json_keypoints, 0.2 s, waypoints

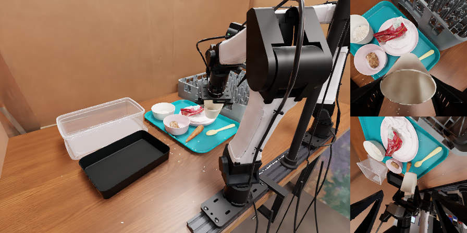R 314 -37 227, 5 55 -83, -82 -46 -35, 93. L 272 82 155, 38 -33 -87, -61 -79 3, 73. Camera -173 564 475, 72 -49 -50, -57 -82 -1
{"right": {"points": [308.4, -103.4, 326.4, 359.8, -11.2, 246.3, 267.9, -62.8, 206.9]}, "left": {"points": [226.4, 121.2, 258.4, 243.5, 44.9, 156.0, 300.4, 118.8, 153.0]}}

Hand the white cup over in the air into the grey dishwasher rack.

{"right": {"points": [308.6, -103.4, 326.3, 360.1, -11.4, 246.0, 268.1, -63.1, 206.7]}, "left": {"points": [219.7, 122.8, 258.6, 257.0, 46.8, 169.7, 292.5, 85.4, 167.1]}}
